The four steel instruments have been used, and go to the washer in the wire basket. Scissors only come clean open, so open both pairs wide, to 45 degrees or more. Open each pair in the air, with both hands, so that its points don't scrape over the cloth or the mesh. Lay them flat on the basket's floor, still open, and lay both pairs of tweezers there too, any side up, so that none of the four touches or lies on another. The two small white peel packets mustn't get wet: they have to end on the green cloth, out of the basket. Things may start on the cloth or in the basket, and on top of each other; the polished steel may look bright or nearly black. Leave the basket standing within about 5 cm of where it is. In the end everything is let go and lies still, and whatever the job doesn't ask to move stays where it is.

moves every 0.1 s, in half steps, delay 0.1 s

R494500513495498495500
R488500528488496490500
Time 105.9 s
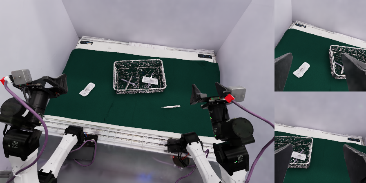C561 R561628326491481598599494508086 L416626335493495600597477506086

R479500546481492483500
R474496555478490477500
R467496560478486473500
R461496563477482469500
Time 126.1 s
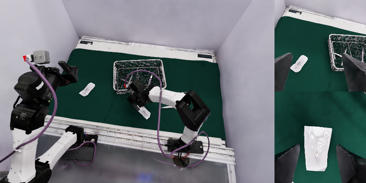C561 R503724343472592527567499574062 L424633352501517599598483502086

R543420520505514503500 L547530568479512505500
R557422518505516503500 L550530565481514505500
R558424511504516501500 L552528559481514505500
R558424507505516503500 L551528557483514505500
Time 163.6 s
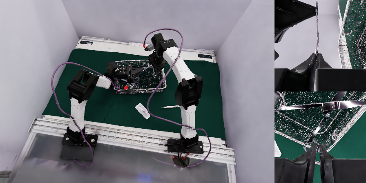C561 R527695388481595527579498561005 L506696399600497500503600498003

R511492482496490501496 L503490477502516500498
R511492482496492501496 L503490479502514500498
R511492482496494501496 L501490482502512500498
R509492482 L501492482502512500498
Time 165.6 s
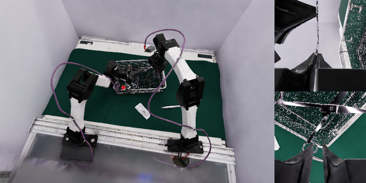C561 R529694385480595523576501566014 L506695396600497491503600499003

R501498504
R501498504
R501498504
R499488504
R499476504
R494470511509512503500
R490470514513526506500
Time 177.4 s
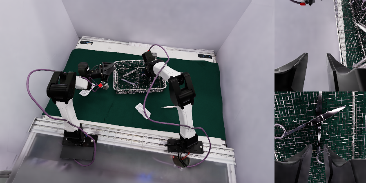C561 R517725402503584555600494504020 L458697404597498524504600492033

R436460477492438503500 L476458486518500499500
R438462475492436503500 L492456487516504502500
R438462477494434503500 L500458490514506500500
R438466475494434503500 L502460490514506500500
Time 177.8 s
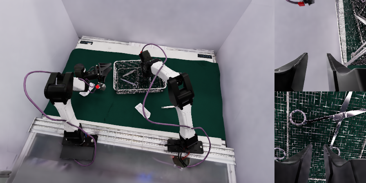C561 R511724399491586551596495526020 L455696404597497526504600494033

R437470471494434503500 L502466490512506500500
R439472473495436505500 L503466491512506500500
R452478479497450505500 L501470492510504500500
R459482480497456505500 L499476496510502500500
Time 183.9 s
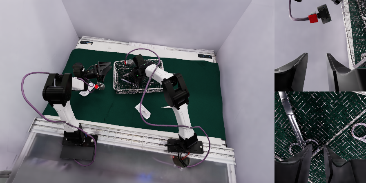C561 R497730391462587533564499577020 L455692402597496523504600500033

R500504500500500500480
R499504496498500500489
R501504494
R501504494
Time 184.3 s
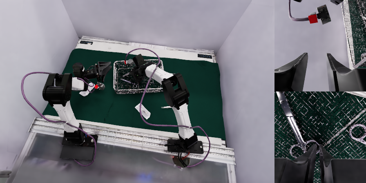C561 R497730392462586534564498577005 L455692402597496523504600500033

R501504494
R499490494
R499476496
R499458496
R499440496
R497416496
R496394503
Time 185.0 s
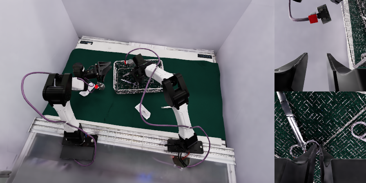C561 R498728390464588531564499577005 L455692402597496523504600500033

R495376505505500505497
R497368505505500505497
R500390500505500503497
R500408500505500505497
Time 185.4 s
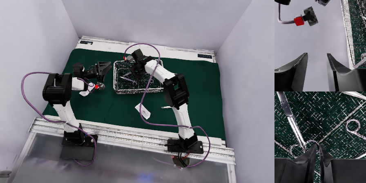C561 R497718392463588531564499577005 L455692402597496523504600500033

R501432496505500503497
R501440496505500503497
R498438502507500505497
R497436507509500507497
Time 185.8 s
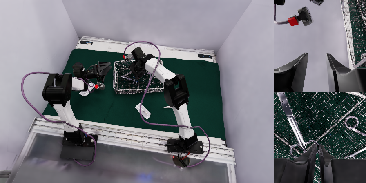C561 R498717390465589529564500577005 L455692402597496523504600500033

R497440509509500507497
R497448507509500507497
R499460504507500505497
R498476502505500503497
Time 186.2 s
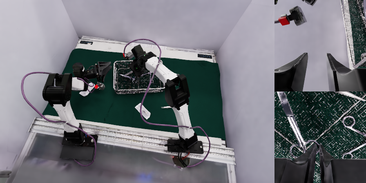C561 R497710391463587532564499577005 L455692402597496523504600500033

R500492502
R502506502
R502510502
R500510502
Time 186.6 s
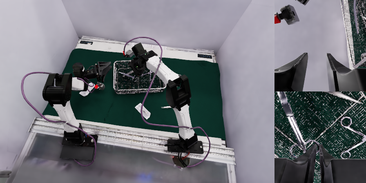C561 R497708391462586533563498577005 L455692402597496523504600500033

R500510500
R500508500
R500508500
R500508500
R500508500
R500508500
R500508500 L522496499500496500500
R500508500 L542492496500492500500
R500508502 L569486487500486500500
R500508500 L588482480500482500500
R500508500 L567486488500482500500
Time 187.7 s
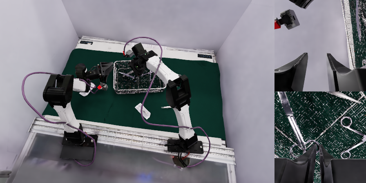C561 R497708391462586533563498577005 L463690400596496527504600501033

R500508500 L559490489500478500500
R500508500 L554496486498472500500
R500508502 L559496479498470500500
R500506500 L567490461500470500500
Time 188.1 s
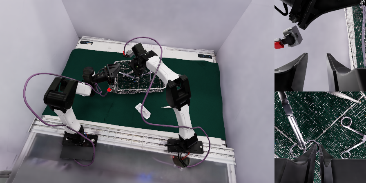C561 R497709391462586533563499577005 L473689395594497535503600501033

R500506500 L558486459500466500500
L548490456498462500500
R501490496500506500497 L537492450500460500500
R502480490500510500497 L526494443500458500500
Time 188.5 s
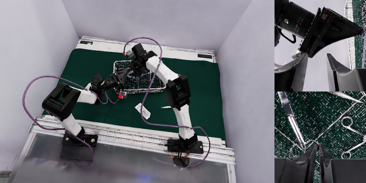C561 R497709391462587533564499577005 L485686384589497545503600502033

R504474485500514500497 L514500445500458500500
R508456474500522498497 L499498441500458500500
R511438464499530496497 L489496439500456500500
R513436464499526496497 L481496458500464500500
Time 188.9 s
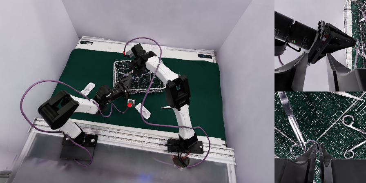C561 R496709389465587533569501572005 L488687372582498558501600502033

R518414457504534497497 L476496463502466500500
R523398452506540497497 L471500466502466500500
R527392449508546499497 L476506473500474500500
R530392445506548499497 L487498484502484498500
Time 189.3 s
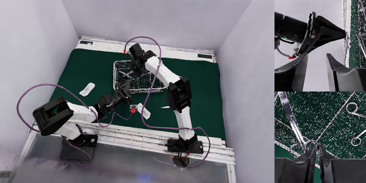C561 R495700384470588537579501561005 L487687363574499567500600502033

R531406451506544499497 L488492504502488498500
R534422456506542497497 L491494507502492498500
R531434467506534497497 L498494502
R528438471508528497497 L500496502
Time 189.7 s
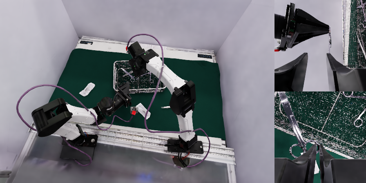C561 R496692378476588542588501548005 L485687364571499570500600502033

R523446480508520499497 L512494512
R521450489510514498497 L524494523
R517454493510510498497 L523494521
R516456496510506498497 L529488528
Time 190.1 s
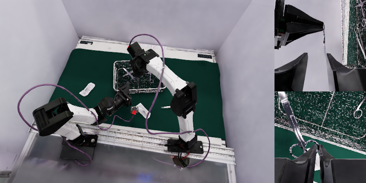C561 R497691376481588543591500541005 L486688365570500571498600502033

R516456496510506498497 L528482526503500495500
R514456496510504500497 L531480528503500495500
R512458496510504500497 L528480526503502495500
R508468497506502501497 L524486523
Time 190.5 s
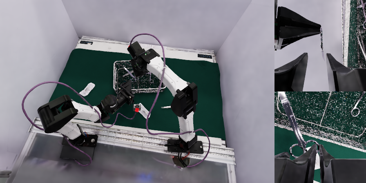C561 R498687375482587546592499539005 L489687368570499572499600502033

R504486499 L524492523
R500504502 L523494517
R500516500 L525492516
R500516500 L525492516
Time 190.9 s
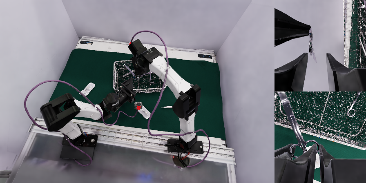C561 R499683375482586548592498538005 L490687370569499573499600502033

R498514502 L524494514
R498514502 L522496511502506498500
R498514502 L519494507502506498500
R498514502 L517492505502506498500
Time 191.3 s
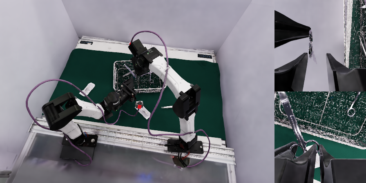C561 R499683375482586548592498538005 L491688371568500573499600502033

R498514502 L519490505504506497500
R498512502 L517490505504506497500
R500508500 L515490504504504497500
L509490503
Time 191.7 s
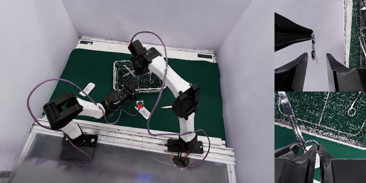C561 R499685375482586547592498538005 L492687372569499572499600502033

L506490499
L504494499
hold
hold
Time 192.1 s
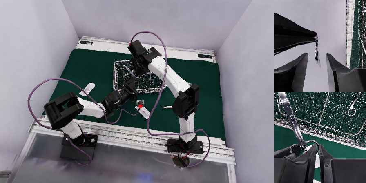C561 R499685375482587547592498538005 L493686372570498572501600503033

hold
hold
L502500502
L503500504500502500500
L503500504500502500467
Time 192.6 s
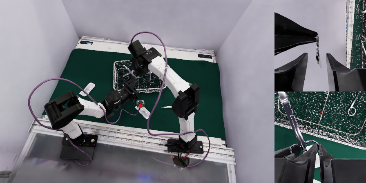C561 R499685375483587547592498538005 L493686372570497571501600503033

R498496500 L501500504500502502467
R498496500 L499500504500500502478
L500496502
hold
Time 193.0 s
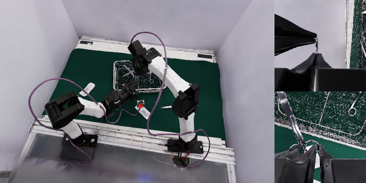C561 R499685375482587547592498538005 L493687373570498571501600502003

hold
R503498504502492500497 L496498499500508500498
R505498509502484500497 L491498497500516500498
R508498515502472500497 L485498492500526500498
R510498515500462500497 L481498483500536500497
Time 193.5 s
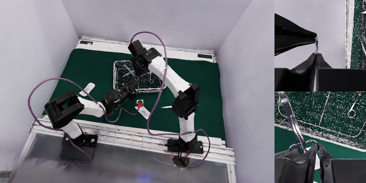C561 R499685377481586548591498541005 L493686374573498568500600503003

R508500515498454498497 L474500476500544500498
R508500515498450498497 L474502474498546500498
R505502509496460499497 L482502476498536500498
R501504508496460499497 L482504476498532500497
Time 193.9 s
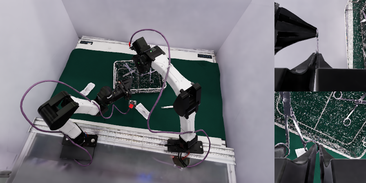C561 R502684380472585545583497556005 L489685373586497552502600503003

R499508508493462497497 L483508478496530501498
R499510506493462497497 L480510477496530501497
R499508506491462497497 L480510477496530501498
R501510504491462497497 L482510474496532501498
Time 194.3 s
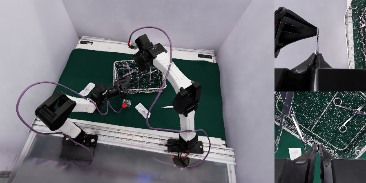C561 R503684383466584542574497567005 L486685374591497541502600503003

R500508500491468497497 L488508474496526501497
R501510496491474497497 L492510475496524501497
R503510493491478497497 L496510474496520501497
R501510492491482497497 L499510478496516501498
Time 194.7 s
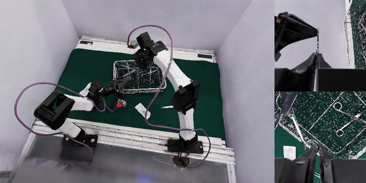C561 R503684385463585538567496574005 L484685373594496533503600503003

R499512492491486497497 L499510480494510501497
R500512490492490499497 L501510482494508501497
R498512490492492499497 L502510484494506501497
R498512490492494499497 L502510484494506501497
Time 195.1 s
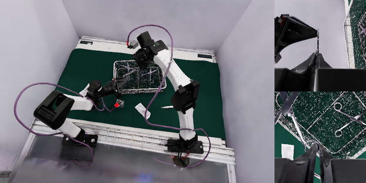C561 R504684385462585536564496577005 L484685373595496530503600503003

R497512490492494499497 L502510486494504501497
R497510490492496499497 L500508486496504501498
R497508492494496501497 L500506488
R497502494 L500504490
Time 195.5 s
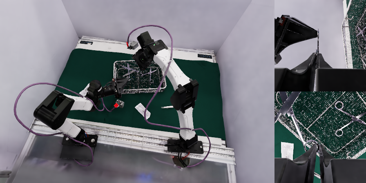C561 R504685385462586533562498578005 L484686371596497529503600500003

R497498496 L501500494
R496496499 L501500496
R498496500
R498496500
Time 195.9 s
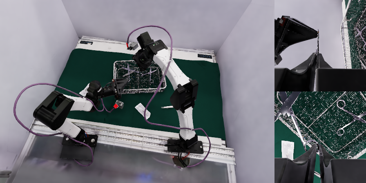C561 R504685384461587531561499579005 L484686371596497528503600500003

R496496501
R496496501
R496496503
R498496502
R498496502
R498496502502502502514
R496496503502502502510
R498496502502502502508
R505498507
R507498509505504495500 L499500504
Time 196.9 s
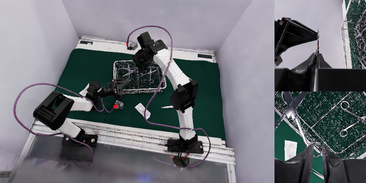C561 R503685383459586530561502580014 L484686370596497527503600501003

R507498509505504495500 L499500504
R507498509505504495500 L499500504
R507486507503504495500 L499500504
R507474507 L499500504
R492468503504490501500 L497500505
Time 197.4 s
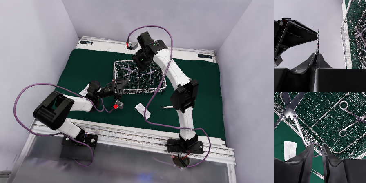C561 R503683385460586533562499579014 L484686370596497527503600501003

R483480495503478504500 L497500505
R471506484498468502500 L499500504
R460518478497460505500
R448520478499454506518
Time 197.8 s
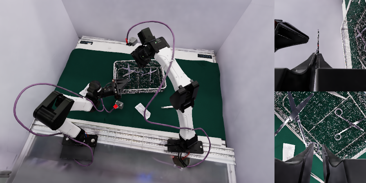C561 R501679385454583533556497583014 L484686370596497527503600501003

R444518480501454508518
R451518485501462508513
R467526493499472506500
R477532497498482502500
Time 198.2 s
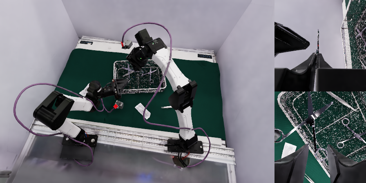C561 R496679383447580527542498591032 L484686371596497527503600501003

R485538496496486501500
R489540496496490499500
R489534496498490500500
R489526496498490502500
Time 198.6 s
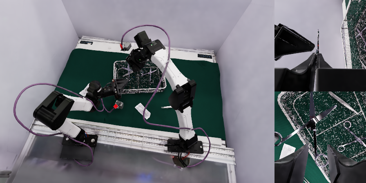C561 R496684384447581525541499591032 L484686371596497527503600501003

R489518496500492502500
R491508493503492504500
R491502493503492504500
R493496491503492504500
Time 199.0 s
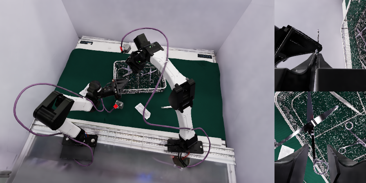C561 R496689384448582523541500591032 L484686371596497527503600501003

R493484491503492506500
R493484491503492506500
R494484489503492504500
R494484489503492504500
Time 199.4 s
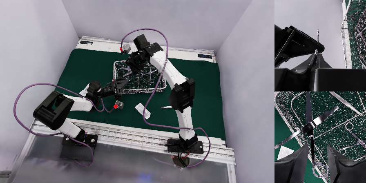C561 R495689384447581524540499592032 L484686371596497527503600501003

R496486488501492504500
R497490490500494502500
R497498492
R499504494
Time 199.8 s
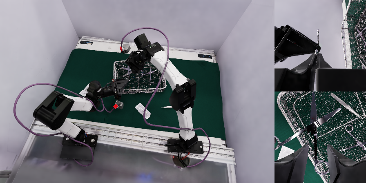C561 R495687384445580524537499593032 L484686371596497527503600501003

R501506496
R502506498
R504506497
R504506499
R504504499
R504504499
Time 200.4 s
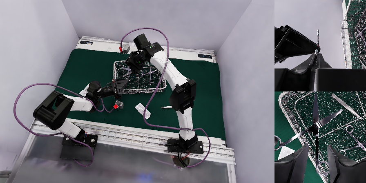C561 R494687383445580523537499593032 L484686371596497527503600501003

R502504500
hold
hold
hold
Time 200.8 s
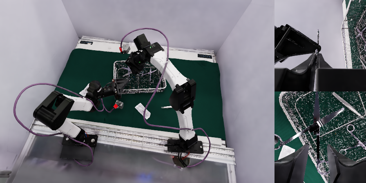C561 R495687383445580522537499593032 L484686371596497527503600501003

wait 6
R500502502500500500468
R500502502500500500468
R500502502500500500481
hold
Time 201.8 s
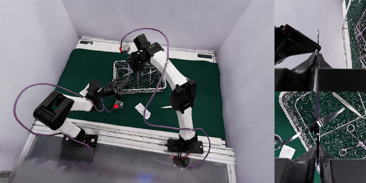C561 R495687383445580523537499593004 L484686371596497527503600501003

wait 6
L500500500500500500531
L500500500500500500531
L500500500500500500527
hold
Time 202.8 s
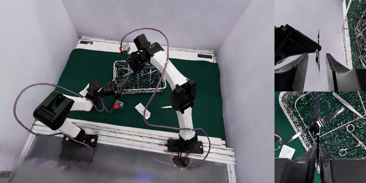C561 R495687383445580523537499593004 L484686371596497527503600501032

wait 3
L481502493
L460502488
R501512508500502500498 L437502487498496500500
R502524514 L419504484498496500500
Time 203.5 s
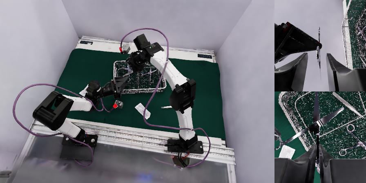C561 R495687383445581522537499593004 L480685372595497530503600502033

R506546525500506500498 L426506493498494500500
R509568533500510500498 L438514501496494501500
R516586540500514500498 L458520502494496501500
R522590549502516502497 L469518499494496501500
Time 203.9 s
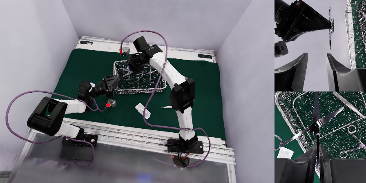C561 R495695384446582521538501593004 L469684374593495537504600504033

R522574549505516503497 L481516495494498501500
R522570549507518503497 L488516490
R523572545509518503497 L492514489
R522572539507516503497 L492514487494502501500
